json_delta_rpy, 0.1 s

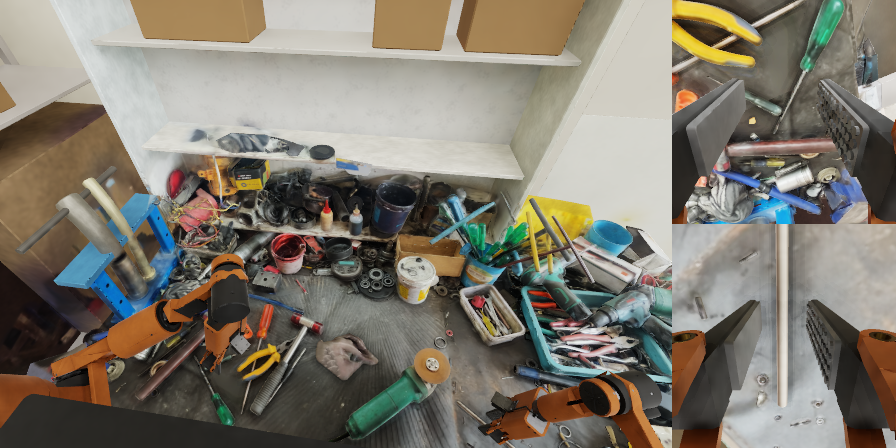R 318 -313 25, 12 16 -98, 81 -58 0, 31. L 333 303 142, -8 22 -97, -92 36 16, 49. Base. Head 8 44. Camera 55 10 874, 71 10 -69, 14 -99 0

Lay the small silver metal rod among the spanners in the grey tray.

{"right": {"position": {"x": 0.8, "y": 0.0, "z": -1.0}, "grip": 0.42}, "left": {"grip": 0.66}}
